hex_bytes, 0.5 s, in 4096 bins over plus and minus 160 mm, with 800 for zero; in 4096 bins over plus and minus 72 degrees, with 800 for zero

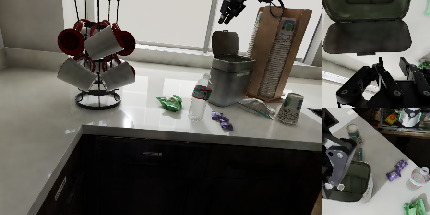R 290 12 1042, -28 90 35, -79 0 -62, 40. Camera 385, 4 41 91, 99 -11 0

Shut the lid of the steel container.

8337EEAB58018938048CB
